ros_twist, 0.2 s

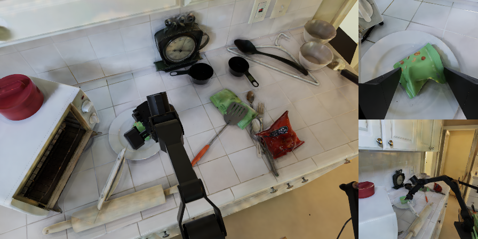R 506 -220 49, 65 -3 -76, -9 -100 -3, 72. Camera 151 -20 773, 34 -36 -87, -72 -69 0

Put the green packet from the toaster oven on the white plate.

twist: {linear: {x: 0.000, y: 0.000, z: 0.000}, angular: {x: 0.00, y: 0.00, z: 0.00}}
gripper: {position: 0.072}
